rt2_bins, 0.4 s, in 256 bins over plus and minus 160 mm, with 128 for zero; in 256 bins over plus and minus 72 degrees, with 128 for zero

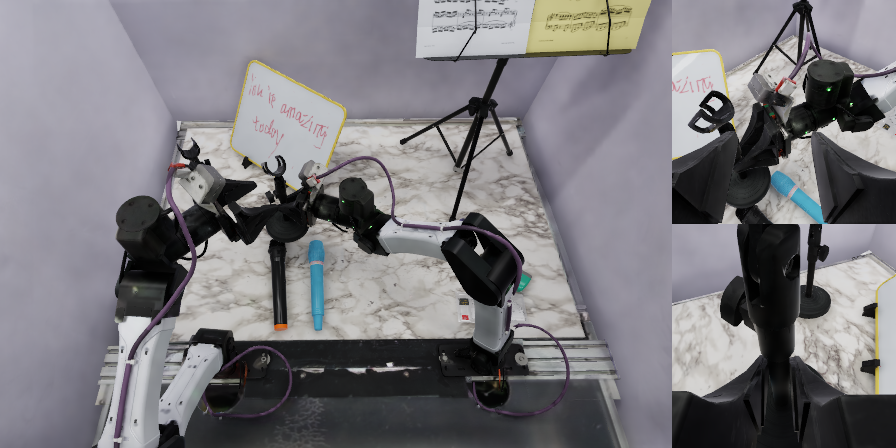R 323 160 196, 35 94 -3, 94 -35 -1, 16. L 215 172 388, 66 -75 1, -75 -66 1, 59. Camera -165 35 949, 50 0 -87, -1 -100 -1

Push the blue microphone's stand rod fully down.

0 130 167 132 130 129 125 255 128 128 128 128 128 128 74
